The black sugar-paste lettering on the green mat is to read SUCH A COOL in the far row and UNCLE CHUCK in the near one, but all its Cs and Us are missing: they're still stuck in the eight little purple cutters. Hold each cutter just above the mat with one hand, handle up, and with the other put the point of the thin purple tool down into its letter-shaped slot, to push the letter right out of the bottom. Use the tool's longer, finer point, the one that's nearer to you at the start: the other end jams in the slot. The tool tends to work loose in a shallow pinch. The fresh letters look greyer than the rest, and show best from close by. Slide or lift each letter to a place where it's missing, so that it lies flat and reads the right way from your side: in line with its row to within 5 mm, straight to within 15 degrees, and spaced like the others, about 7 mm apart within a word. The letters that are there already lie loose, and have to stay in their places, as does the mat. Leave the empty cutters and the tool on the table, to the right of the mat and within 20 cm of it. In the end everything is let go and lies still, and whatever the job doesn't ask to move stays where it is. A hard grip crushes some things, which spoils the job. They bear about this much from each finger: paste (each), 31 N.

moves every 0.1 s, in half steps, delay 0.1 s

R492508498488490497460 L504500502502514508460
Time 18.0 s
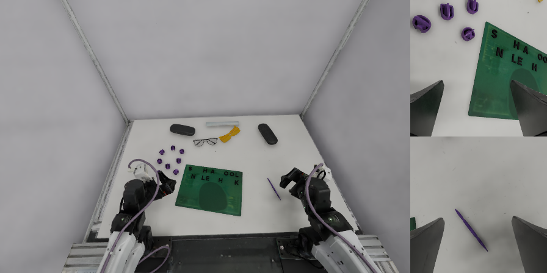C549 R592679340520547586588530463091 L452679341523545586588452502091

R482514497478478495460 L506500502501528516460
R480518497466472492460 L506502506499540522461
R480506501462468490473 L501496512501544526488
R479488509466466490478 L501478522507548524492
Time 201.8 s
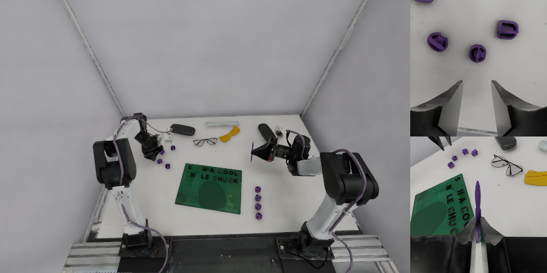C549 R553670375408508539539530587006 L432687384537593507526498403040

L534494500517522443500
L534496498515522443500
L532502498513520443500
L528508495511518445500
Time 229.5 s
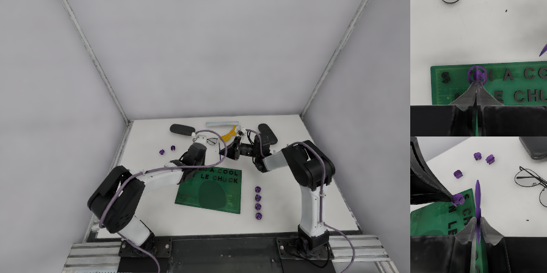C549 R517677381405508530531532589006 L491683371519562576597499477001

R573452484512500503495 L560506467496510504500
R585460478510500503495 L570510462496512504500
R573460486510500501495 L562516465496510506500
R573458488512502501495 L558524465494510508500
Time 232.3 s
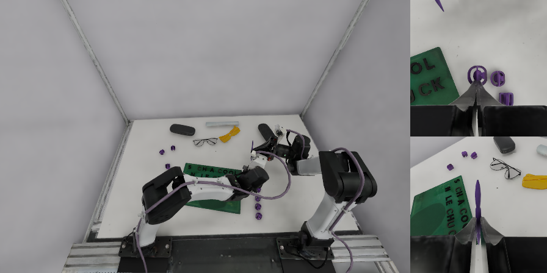C549 R553669377408506539539529587006 L549684347545559567584495447001

R500504500 L483572483495502516500
R500504500 L483566483495502514500
R500504500 L483560483495502514500
R500504500 L485556483497502512500
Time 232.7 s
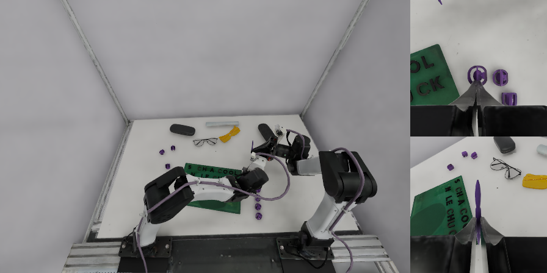C549 R553669377408506539539529587006 L549687347544560566584496447001

R500504500 L485552485497502512500
R500504500 L485552483497502512500
R500504500 L485554483495502512500
R500504500 L487548483495502512500
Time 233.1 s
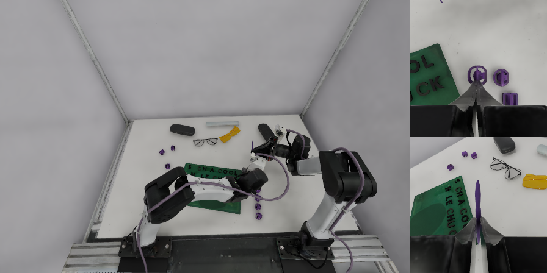C549 R553669377408506539539529587006 L548689347544560566585497447001

R500504500 L493532488498502508500
R500504500 L498510494
R500504500
L502494502
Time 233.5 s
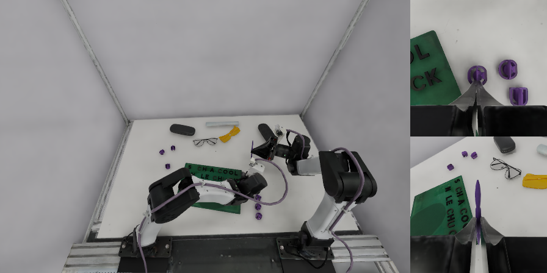C549 R553669377408506539539529587006 L547695345542564565584500446001

L500494502
L500494502
L500494502
L500494502
L500494502
L500494502
L500494500
L500494500
L500494502
L502494502
L502494502
L502494500
L502494500
L502494500
L502494500500500500532
L502494500500500500532
L502494500500500500527
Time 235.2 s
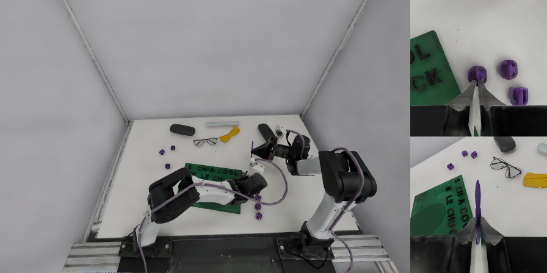C549 R553669376408507539539530587006 L547695345542564565584500446017

L500496500
L500494502
L500496502
L500496500
L496486500500500502516
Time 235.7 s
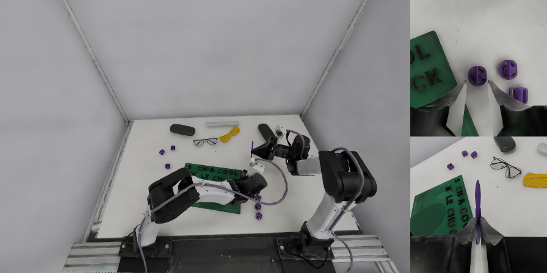C549 R553669376408507539539530587006 L547694345542563565584500446031

L492476498498500504516
L502458498500502502511
L514442501502506496500
L493446516502508494500
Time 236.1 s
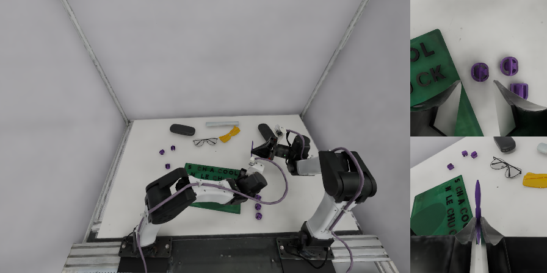C549 R553669376408507539539530587006 L546691344541564565584501446045

L464460528502508496500
L434482537500508500500
L412508541498506504500
L410524541496508504500
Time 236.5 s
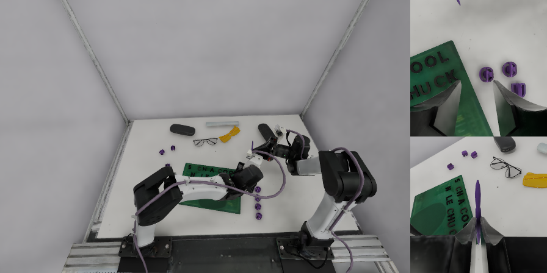C549 R553669376408507539539530587006 L541682348544561566584500445045

L418524536496510504500
L424518532496512500500
L428512534498512498500
L428510534498512498500
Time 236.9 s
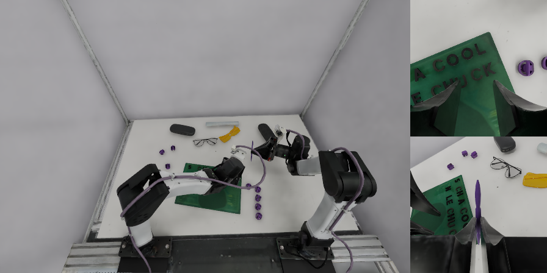C549 R553669376408507539539530587006 L526684355541563565584502446045

L428512534498512498500
L430514532498512498500
L428516532498514498500
L428516530498514498500
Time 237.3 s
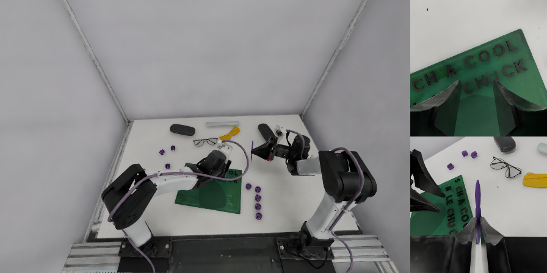C549 R553669376408507539539530587006 L512684361541564566584502446045

L428514530498514498500
L430514530498514498500
L430514530498514498500
L432516530498514498500
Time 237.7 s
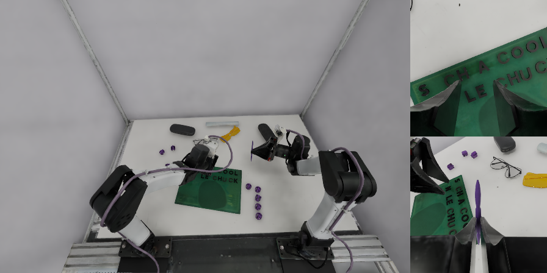C549 R553669376408507539539530587006 L499684368540564566584502447045

L430518528498514498500
L431516526498516498500
L431516526498516496500
L431516526498516496500
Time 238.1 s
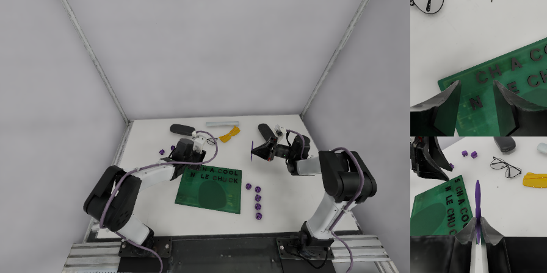C549 R553669376408507539539530587006 L485684374539564566585502447045

L433518524498516496500
L435518525496516496500
L435520525496516496500
L434520529496516496500
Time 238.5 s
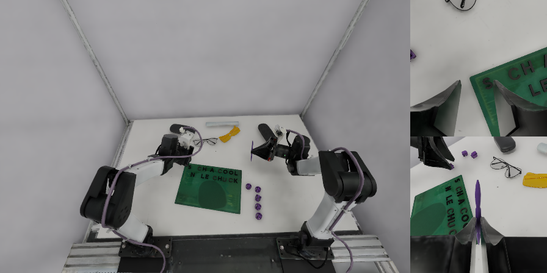C549 R553669376408507539539530587006 L471684380539563567585503447045

L436520531494516498500
L436520535494516496500
L438518537494516496500
L436520537494514494500
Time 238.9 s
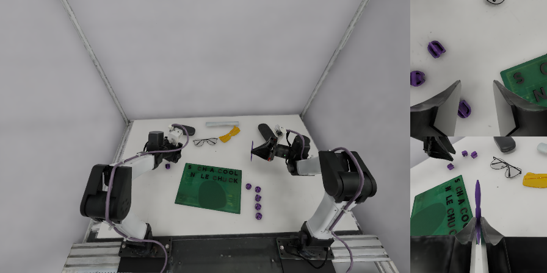C549 R553669376408507539539530587006 L458684386538563567585504448045

L436520537494514494500
L438518539494512494500
L438518539494512494500
L458518528494512494500
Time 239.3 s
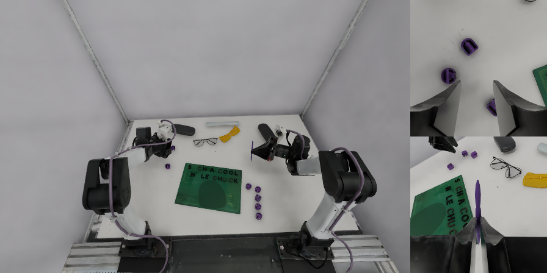C549 R553669376408507539539530587006 L445684393537564568586504449045

L462522528496512492500
L467526526498510492500
L466526530500508492500
L477524523498508492500
